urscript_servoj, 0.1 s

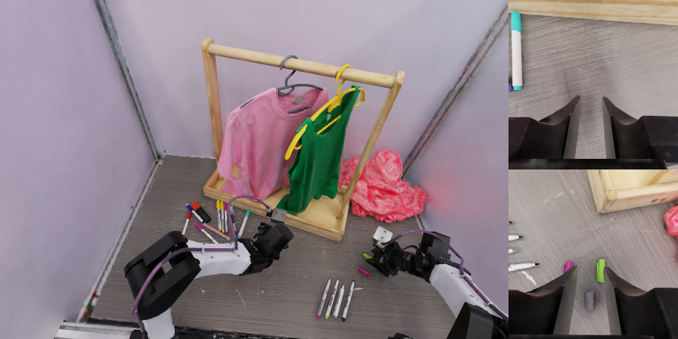R joints -23 74 36 -25 -49 -73, 283 -303 80, 55 59 -59, 82 -52 24, 32. L joints -52 100 53 0 -29 -26, 312 24 57, 75 -17 -64, -23 -97 -1, 28. Camera -104 59 864, 68 4 -73, 7 -100 1
servoj([-0.3979, 1.2876, 0.6229, -0.4401, -0.8550, -1.2800]) # right
rq_move(166) # right
servoj([-0.9077, 1.7501, 0.9323, 0.0047, -0.5071, -0.4537]) # left
rq_move(177) # left

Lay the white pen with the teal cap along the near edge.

servoj([-0.3932, 1.2859, 0.6155, -0.4341, -0.8492, -1.2749]) # right
rq_move(164) # right
servoj([-0.7853, 1.7074, 0.8728, 0.1254, -0.3873, -0.3438]) # left
rq_move(175) # left
